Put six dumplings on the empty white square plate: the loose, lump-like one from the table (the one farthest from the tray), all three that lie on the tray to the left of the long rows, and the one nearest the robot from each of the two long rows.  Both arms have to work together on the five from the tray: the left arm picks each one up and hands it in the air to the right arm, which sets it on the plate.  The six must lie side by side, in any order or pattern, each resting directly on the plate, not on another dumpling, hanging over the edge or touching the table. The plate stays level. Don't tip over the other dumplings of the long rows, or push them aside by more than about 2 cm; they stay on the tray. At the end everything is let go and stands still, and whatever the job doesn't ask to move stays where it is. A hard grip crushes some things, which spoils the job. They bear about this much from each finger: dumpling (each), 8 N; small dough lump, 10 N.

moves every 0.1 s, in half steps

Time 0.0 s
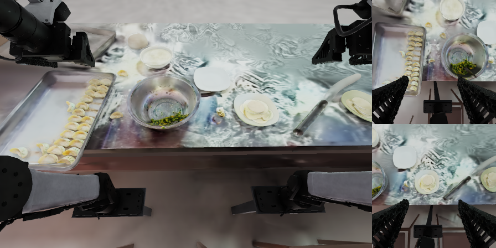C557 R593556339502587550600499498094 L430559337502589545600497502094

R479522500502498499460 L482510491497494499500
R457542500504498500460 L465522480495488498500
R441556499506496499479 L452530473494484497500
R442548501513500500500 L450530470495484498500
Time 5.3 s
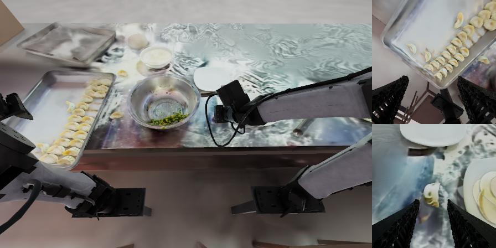C557 R540628352499578562600495508055 L379590309489598519579498561094

R488502529505502506500
R485498528505502506500
R485498528505502506500
R485496528505502506500
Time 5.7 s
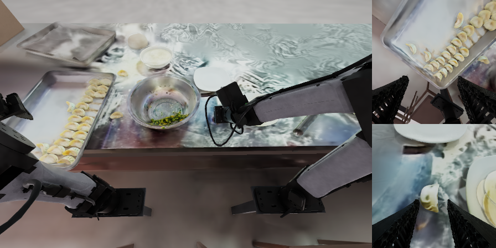C557 R541631353500578562600495506055 L379590309489598519579498561094

R484494529505500506500
R484488524505500506500
R483488520503500505500
R485488515
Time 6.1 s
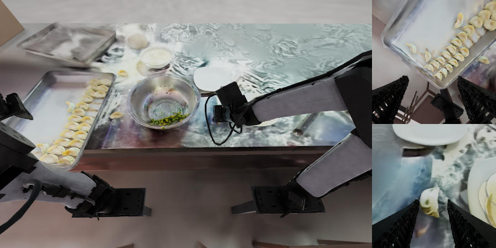C557 R540632355500577563600496506055 L379590309489598519579498561094

R485488515
R487488514
R487488514
R489490510
R493494504
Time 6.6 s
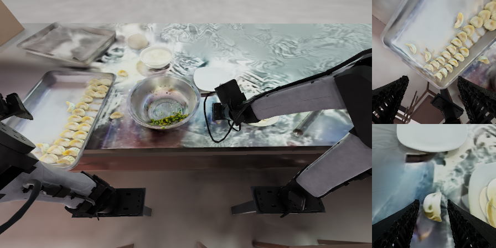C557 R539630357499576565600497506055 L379590309489598519579498561094

R496500497
R498504496
R498504496
R498502496
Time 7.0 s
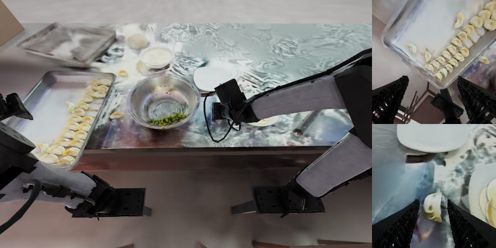C557 R539630357499577564600497506055 L379590309489598519579498561094

R498502496
hold
hold
hold
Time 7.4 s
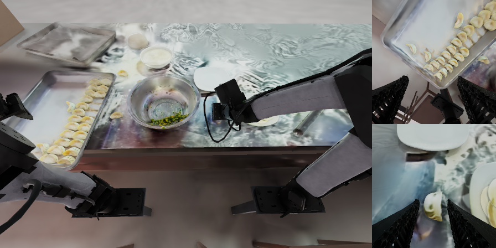C557 R539630357498577564600497506055 L379590309489598519579498561094

hold
R498500501501500502495 L494508501497500499495
R498500501501500502495 L490516503496498497495
R500500500500500500495 L486524503493496495495
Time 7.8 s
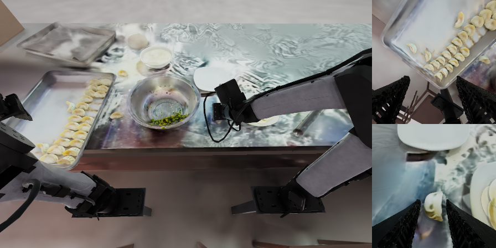C557 R539631357498577563600497506050 L379590309489598517579498561089

R501500502500500500495 L482530505492494493495
R501500502500500500495 L480530506492494493495
R500500500500500500495 L479526507493492495495
R498500501500500500495 L478522509494490497495
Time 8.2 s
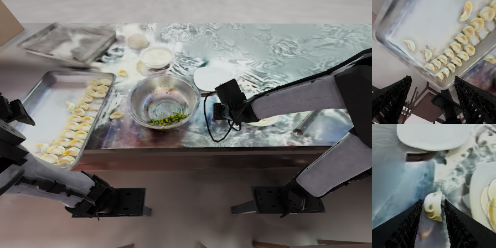C557 R539631357498577563600497506043 L377596308495599512578497562082

R498500501500500500495 L474520511495490498495
R498500501500500500495 L471518513495490498495
R500500500500500500495 L470516516497490499495
R500500500500500500495 L468516517497492499495
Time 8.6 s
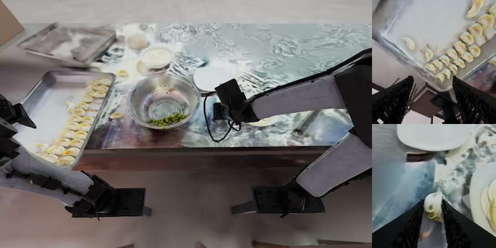C557 R539630357498577563600497506036 L376601308499600508576496564075

R500500500500500500495 L470516516497492499495
R500500500500500500495 L470518516496492502495
R500500500500500500495 L472520515496492502495
R509472500500500500495 L473518514496492502495
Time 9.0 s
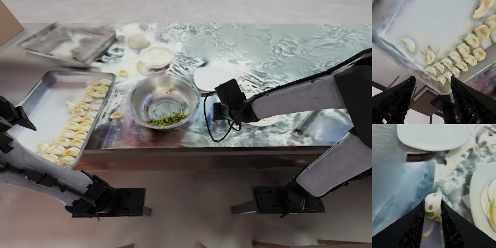C557 R539630357498577563600497506029 L373604309500600505575497566067

R520444499500500500495 L474516516498492501495
R527422499502500499495 L475512518499494503495
R521404518504492500500 L477512517499494503495
R510402536504482500500 L477514517499494503495
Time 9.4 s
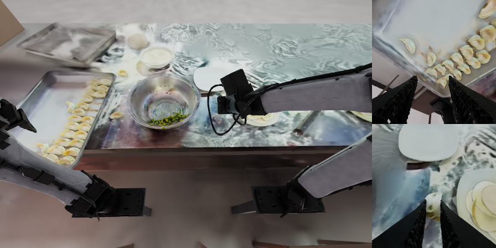C557 R542621359498577564600498505025 L372607309502600503574497567060

R504420538502478499500 L477514517499494503495
R492446545499472498500 L477516517499494503495
R478466552498464496500 L477514517499494503495
R467478562498462496500 L479514516499494503495
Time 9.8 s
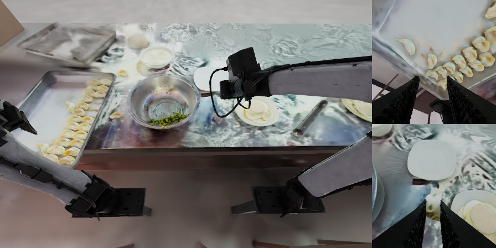C557 R541612370492576565599499514025 L371610310503600501573497569053

R464496569497460495500 L479516516499496503495
R463502567497458495500 L479516516501496502495
R462498565498460496500 L481518515501496502495
R461494568499460498500 L481518515501496502495
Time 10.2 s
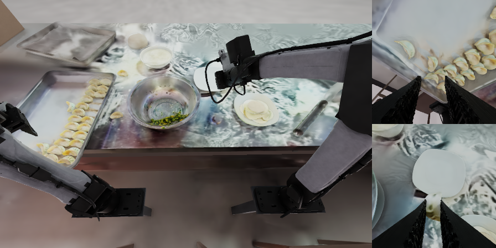C557 R536612383483577561595498530025 L370613310504600500572497569045

R458494570500458500500 L481518515499496503495
R460498566499460498500 L482520514499496503495
R459504564499462498500 L483522511499496503495
R459510560497464499500 L484522513
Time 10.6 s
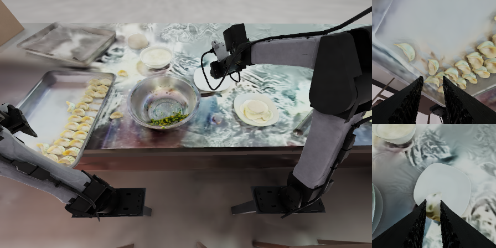C557 R530611396473576559590498544024 L368615311503600500572498569039

R459512555497466499500 L488524511
R470512534496474497500 L491524509
R475514522496480497500 L494524505
R477516517496484497500 L497524504
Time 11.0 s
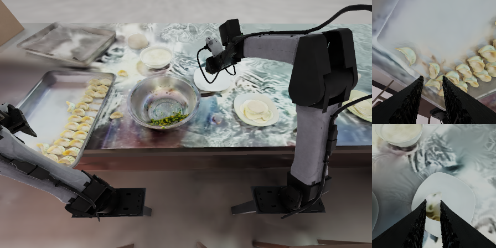C557 R526612404468577556585497552024 L367616312502600501572498569038

R475516522497486499500 L499526503
R478518518497488499500 L499526503498496496500
R480518513497488499500 L499524503498496496500
R482514509498490501500 L501522502498496496500
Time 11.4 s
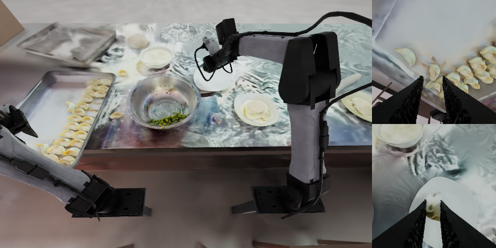C557 R524614408467577554584497555024 L366618312502600501572498569038

R481510508498490501500 L501520502
R481510508498490501500 L501522502
R482508509498490501500 L501522502496496497500
R483510507498490501500 L503522501496496497500
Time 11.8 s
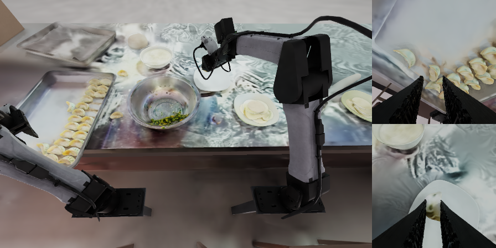C557 R522615411466577554583498556024 L366618312502600501572498569038

R485510501498492501500 L503520501498496496500
R489510497498492501500 L503518501
R490508494500492500500 L501516502
R491506496500492500500 L503518501
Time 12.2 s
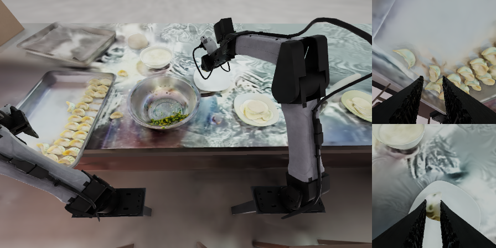C557 R522615411465577553583498556024 L366619312502600501572498570038

R491506496500492500500 L503516501
R491506496500494500500 L503510501
R491506496
R492506497
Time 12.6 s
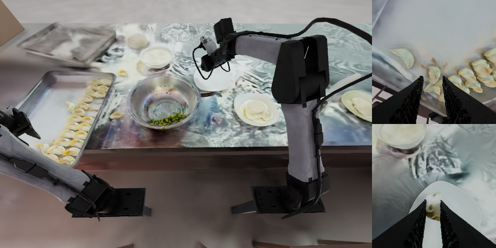C557 R521615411465577553582498558024 L366621312503600500571498571038

R495506498
R497504499
hold
hold
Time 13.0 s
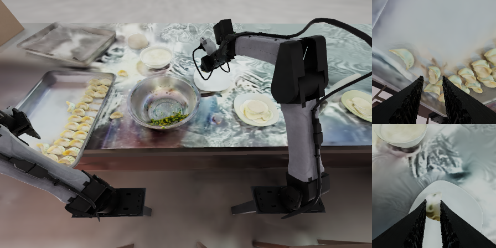C557 R521616411464577552581498558024 L366621312503600500571498571038

hold
R496518502 L504512503
R495532503 L504522503498504501500
R493544504 L504528503
R494550501 L499530503
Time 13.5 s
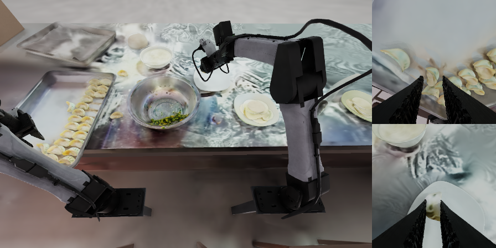C557 R521619412464577553581498558024 L368624312504600500571498570038

R496548497 L496528502
R495540496 L494526501
R495532498 L494522501
R495528498 L494520501
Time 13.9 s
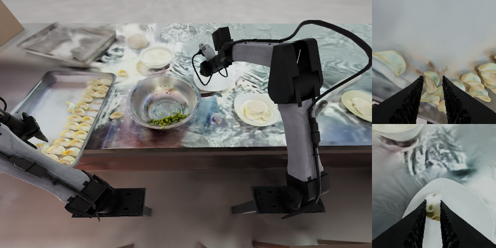C557 R521623412464577553581498558024 L368628312504600500572498570038

R495530498 L494520501
R495534496 L496520500
R495530494 L496516500
R496526493 L496510500
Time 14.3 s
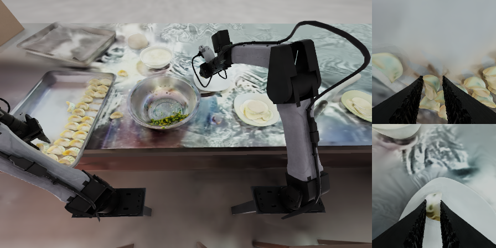C557 R521626412464577553581498558024 L368630312503600500572498570038

R495518494 L496504500
R495516494 L496502500
R495516494
R496516493
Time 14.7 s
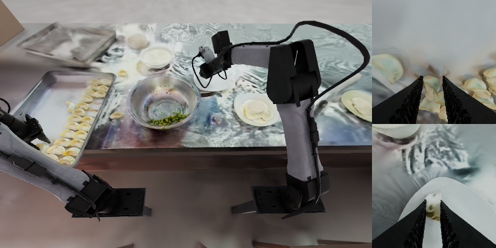C557 R521626412464577553581498558024 L367631313503600500572498570038

R496514493
R495508496
R497504499
hold
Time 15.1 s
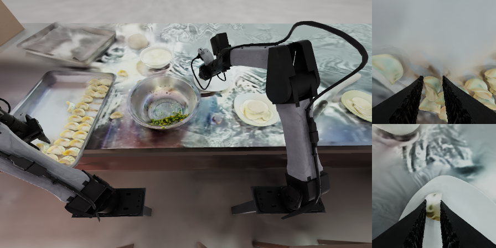C557 R520628411464577552581498559024 L367631312503600499572498570038

hold
hold
hold
R503500501497500499524 L500502500502500499495
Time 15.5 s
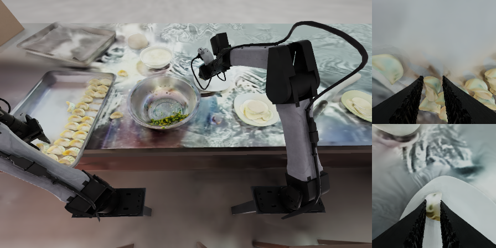C557 R520627411464577553581498559029 L367631312503600499572498570037

R503500501499500498524 L500504500502500499495
R503500501499500498513 L500504500502500499495
L502504499500500500495
R503466501 L502502499500500500495
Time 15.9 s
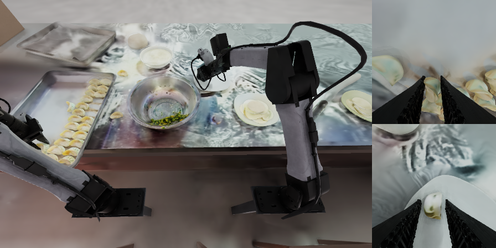C557 R520628411464577552581498559047 L367631313502600500572499570029

R503436501 L502502499499500498495
R501414502 L504502498499500498495
R502390504 L504502498499500498495
R503378501 L502500499500500500495
